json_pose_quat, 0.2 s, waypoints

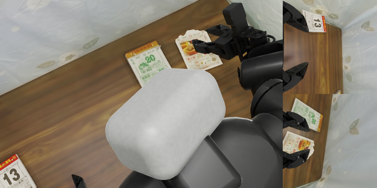R 381 -389 166, 75 6 -66, 8 -100 0, 57. L 268 223 93, 81 -13 -58, -16 -99 -1, 92. Camera 4 106 1134, 31 -22 -93, -57 -82 0
{"right": {"position": [0.381, -0.389, 0.166], "rotation": [0.016, -0.910, -0.037, -0.413], "gripper": 0.057}, "left": {"position": [0.268, 0.223, 0.093], "rotation": [0.035, 0.885, -0.073, 0.459], "gripper": 0.092}}

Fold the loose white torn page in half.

{"right": {"position": [0.380, -0.403, 0.149], "rotation": [0.014, -0.912, -0.031, -0.410], "gripper": 0.042}}
